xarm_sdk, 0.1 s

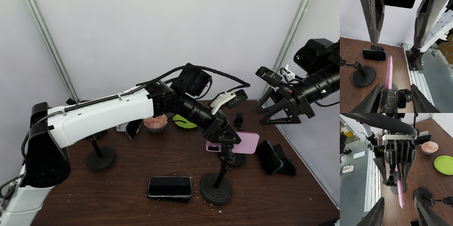R 234 -232 310, -2 76 -65, 97 -15 -20, 53. L 223 -170 251, -21 -86 -47, -96 7 29, 53. Camera -88 6 583, 77 0 -63, 0 -100 0
right.set_servo_cartesian([233.9, -232.4, 310.5, -162.7, -46.9, 68.3])
right.set_gripper_position(480)
left.set_servo_cartesian([222.8, -170.3, 251.3, 148.7, -56.4, -67.4])
left.set_gripper_position(478)

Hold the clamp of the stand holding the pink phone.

right.set_servo_cartesian([232.2, -223.4, 301.5, -163.0, -47.5, 69.7])
right.set_gripper_position(487)
left.set_servo_cartesian([233.4, -149.4, 262.1, 151.0, -57.8, -69.1])
left.set_gripper_position(489)
